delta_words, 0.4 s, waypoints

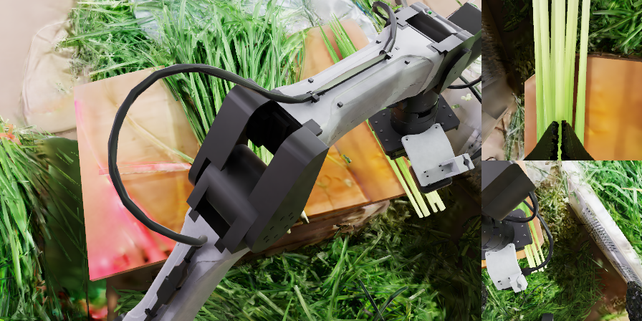R 279 379 262, 1 89 46, 100 0 -2, 94. L 191 633 312, 17 98 -7, -95 14 -29, 5. Camera 688, -9 89 44, 99 10 0

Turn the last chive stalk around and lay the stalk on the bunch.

R right 0 L left 4 down 23 near 8 tipnear 2 cw 1 tipleft 2 close 2
